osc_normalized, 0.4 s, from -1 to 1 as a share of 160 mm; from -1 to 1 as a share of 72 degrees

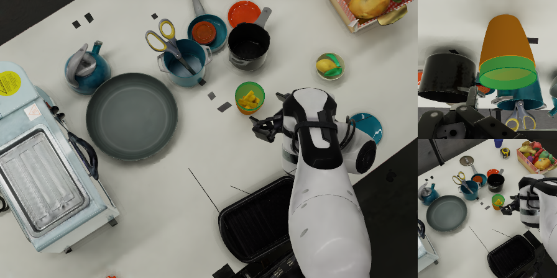R 519 -387 135, 71 8 -70, -11 99 0, 87. Camera 315 -61 1281, 19 -14 -97, -60 -80 0

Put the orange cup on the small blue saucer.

[0.202, 0.023, -0.203, 0.003, -0.014, 0.002, -1.00]
